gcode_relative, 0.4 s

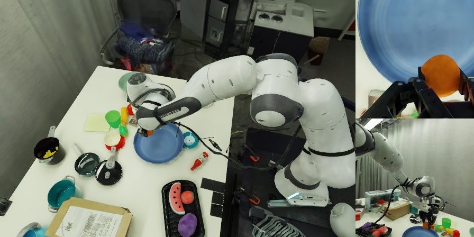R 685 -54 92, 0 1 -100, 3 100 1, 44. Camera 403 452 975, 15 -57 -81, -97 -25 0

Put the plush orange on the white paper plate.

G91 G1 X0.3 Y-0.3 Z0.1 A0.0 B0.0 C0.0 S4.2
